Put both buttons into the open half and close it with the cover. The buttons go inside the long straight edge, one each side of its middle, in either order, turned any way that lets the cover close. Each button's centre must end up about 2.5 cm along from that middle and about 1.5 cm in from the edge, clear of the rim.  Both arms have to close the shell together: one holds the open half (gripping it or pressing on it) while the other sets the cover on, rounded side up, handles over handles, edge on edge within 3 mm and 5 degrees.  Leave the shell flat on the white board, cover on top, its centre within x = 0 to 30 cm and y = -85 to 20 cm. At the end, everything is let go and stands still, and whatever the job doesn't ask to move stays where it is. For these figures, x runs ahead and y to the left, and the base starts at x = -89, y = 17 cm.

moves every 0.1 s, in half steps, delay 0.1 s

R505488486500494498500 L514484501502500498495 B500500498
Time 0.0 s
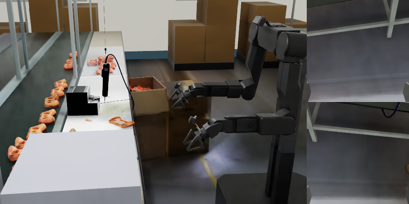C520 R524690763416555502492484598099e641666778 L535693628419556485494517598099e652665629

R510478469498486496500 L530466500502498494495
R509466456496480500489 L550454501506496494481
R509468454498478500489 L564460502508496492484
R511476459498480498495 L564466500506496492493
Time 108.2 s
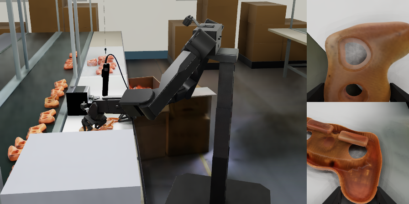C520 R449695714418558501500499600036e540659765 L418688667468590529567500574067e489622603

L483466534499534504500
L482470532500532506500e477488519
L484472536502532506500e477490521
L487476548503532503500
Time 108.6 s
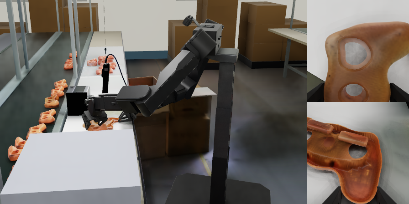C520 R449695714418558501500499600036e540659765 L420687672475591535583501556067e486619605

L480470546502532506500
L481472543502532506500
L487480539499532504500
L487482541499534502500
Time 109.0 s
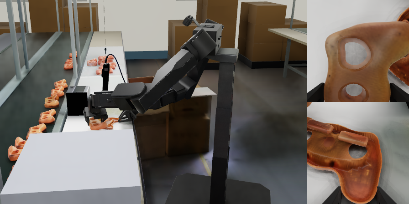C520 R449695714418558501500499600036e540659765 L421686681485590541595501533067e481617611

L486478544501534504500
L483478542501532504500
L487480541501532504500
L485484542499532504500
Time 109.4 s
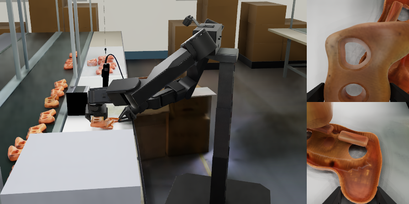C520 R449695714418558501500499600036e540659765 L423686690497590544600501505067e474615621

L488482545501532504500
L488482545501530504500
L490484543501530504500
L486482525501516504500
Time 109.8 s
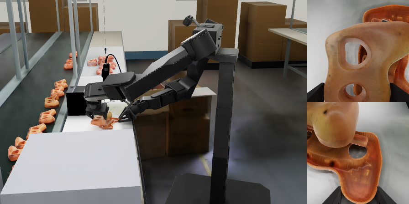C520 R449695714418558501500499600036e540659765 L425687698508590543598501480067e469611632

L489484520499508502500
L500488521502510501500
L493488512499508504500
L496486516502504506500
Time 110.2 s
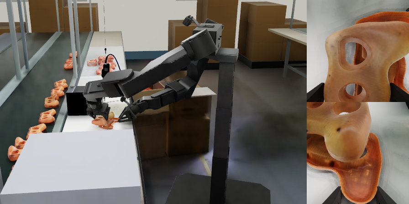C520 R449695714418558501500499600036e540659765 L427688702512590542596500471067e467610638

L495488510502502506500
L500490508
L500492506
L506496505
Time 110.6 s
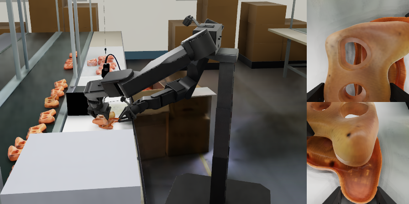C520 R449695714418558501500499600036e540659765 L427688704511590542595502470067e467610638

L509498503
L507496504
L501490502
L494486500
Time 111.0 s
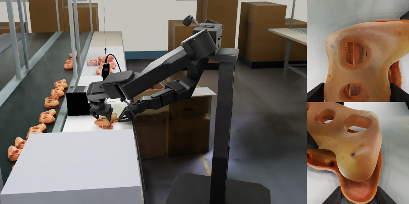C520 R449695714418558501500499600036e540659765 L430690705512591541595502468067e468612638

L494486500
L494486500
L494486500
L493488498
